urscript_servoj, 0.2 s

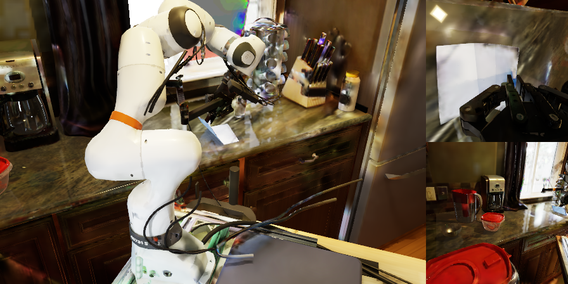R joints -65 39 -37 -89 42 87 -66, 575 61 86, -40 41 -82, -55 60 57, 9. Camera -615 -390 708, 82 30 -49, 34 -94 0
servoj([-1.1378, 0.6765, -0.6485, -1.5575, 0.7307, 1.5248, -1.1564])
rq_move(229)

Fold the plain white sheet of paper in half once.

servoj([-1.1336, 0.6673, -0.6515, -1.5692, 0.7312, 1.5287, -1.1559])
rq_move(255)
